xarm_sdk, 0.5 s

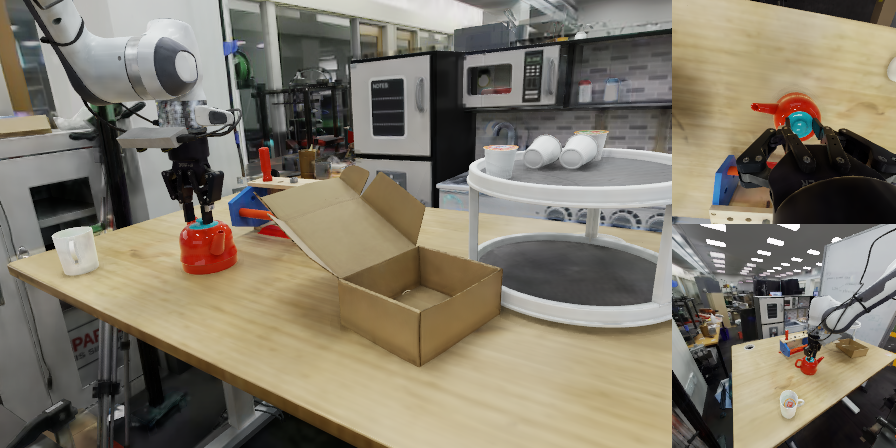R 542 243 102, -4 1 -100, -7 100 1, 44. Camera 4 -434 326, 79 53 -30, 53 -84 -8
arm.set_servo_cartesian([542.5, 242.6, 102.0, 179.4, -2.0, -176.1])
arm.set_gripper_position(424)

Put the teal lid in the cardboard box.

arm.set_servo_cartesian([550.2, 241.6, 97.8, 180.0, -0.3, -176.1])
arm.set_gripper_position(40)
